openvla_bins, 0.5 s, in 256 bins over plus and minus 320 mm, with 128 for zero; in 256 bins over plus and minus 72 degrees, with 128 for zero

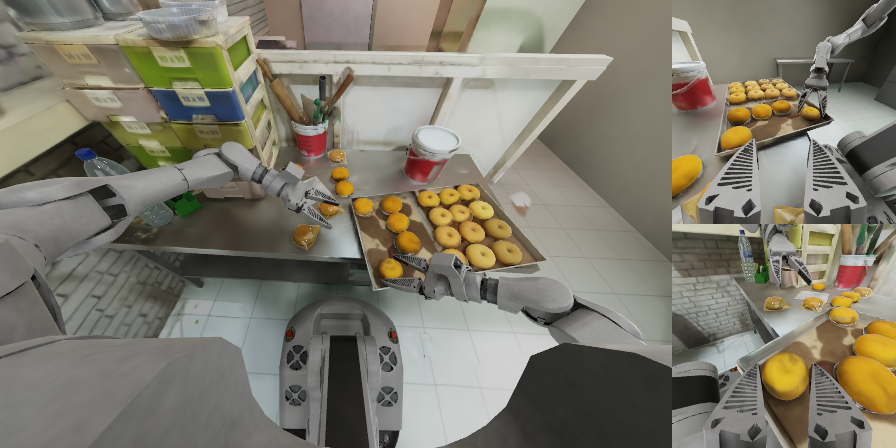R 180 147 613, -68 -1 73, 54 -68 50, 89. L -12 -33 639, 84 46 29, -22 78 -58, 92. Base. Head 0 54. Camera 612, 0 -59 -81

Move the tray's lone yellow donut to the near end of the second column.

128 128 128 129 128 128 146 128 128 128 128 128 128 200 128 128 128 128 128
